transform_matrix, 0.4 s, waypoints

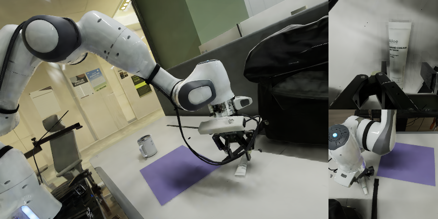R 612 -280 32, -1 1 -100, -35 93 1, 55. Camera 179 -702 403, 47 86 -19, 77 -51 -39
matrix: -0.935 -0.355 -0.014 0.612 -0.355 0.935 0.009 -0.280 0.010 0.013 -1.000 0.032; gripper: 0.055

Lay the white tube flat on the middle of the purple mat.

matrix: -0.933 -0.359 0.005 0.621 -0.359 0.933 0.008 -0.284 -0.008 0.006 -1.000 0.014
